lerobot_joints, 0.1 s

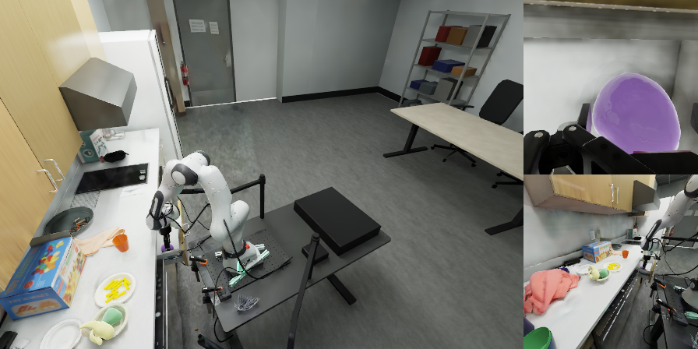R joints -59 21 10 -142 18 155 -56, 309 -308 89, 7 22 -97, 16 96 23, 87. Camera 318 881 1377, -40 -71 -58, -87 49 0
{"j1.pos": -59.0, "j2.pos": 21.5, "j3.pos": 10.3, "j4.pos": -141.6, "j5.pos": 17.6, "j6.pos": 154.9, "j7.pos": -56.1, "grip.pos": 99}

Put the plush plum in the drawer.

{"j1.pos": -59.3, "j2.pos": 25.7, "j3.pos": 10.7, "j4.pos": -139.4, "j5.pos": 18.2, "j6.pos": 157.1, "j7.pos": -56.6, "grip.pos": 100}
